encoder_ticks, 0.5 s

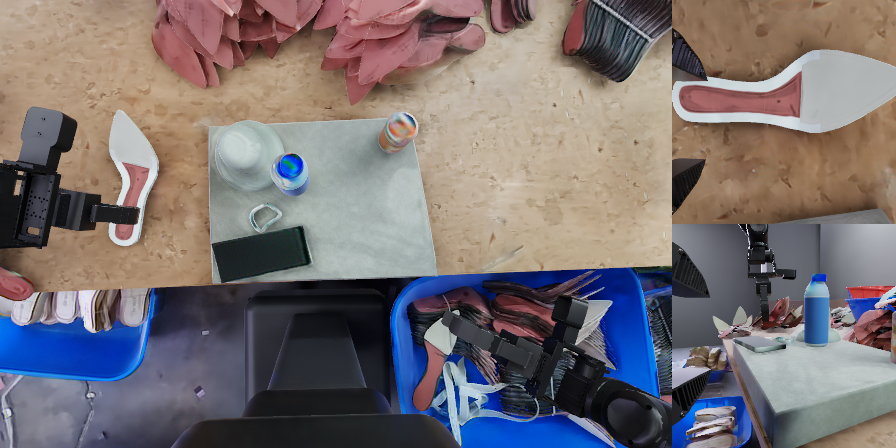R joints 144 -73 -72 -129 -112 3 57, 146 -228 127, 43 90 -13, -5 -12 -99, 59. L joints 29 140 -2 -116 138 34 6, 340 343 90, 1 -9 -100, -21 -97 8, 64. Camera 300 -7 767, 2 -5 -100, -1 -100 5
3691,1223,1233,576,769,2086,2701,59,2379,3643,2021,725,3617,2439,2112,64

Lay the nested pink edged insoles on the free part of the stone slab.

3691,1223,1233,576,769,2086,2701,60,2430,3673,2045,751,3621,2431,2134,64
